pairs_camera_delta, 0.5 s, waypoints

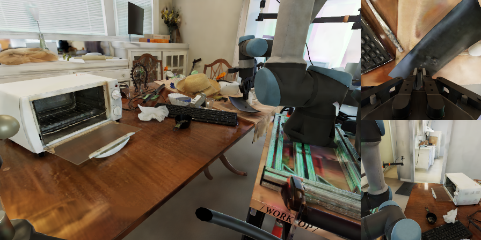R 357 -129 990, 11 93 35, 66 -33 67, 8. Camera 374, 4 -91 -41

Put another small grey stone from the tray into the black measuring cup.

position x=-178 y=+24 z=-44 rotation rx=+2.8 ry=-12.7 rz=-1.0 grip=-8
